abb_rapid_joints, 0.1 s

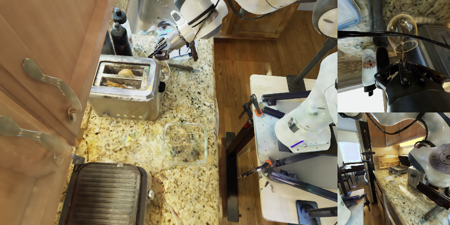R joints -1 17 -27 -124 100 138 -113, 622 -213 122, 76 26 -60, -18 97 19, 10. Camera 494 400 828, 4 -46 -89, -100 -9 0
MoveAbsJ [-1.2,17.5,-26.6,-124.4,99.8,138.3,-113.2], vmax, fine, tool0;
g_MoveTo 10.4;

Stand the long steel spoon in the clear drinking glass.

MoveAbsJ [-1.1,17.1,-26.6,-124.7,99.1,138.5,-112.5], vmax, fine, tool0;
g_MoveTo 29.8;
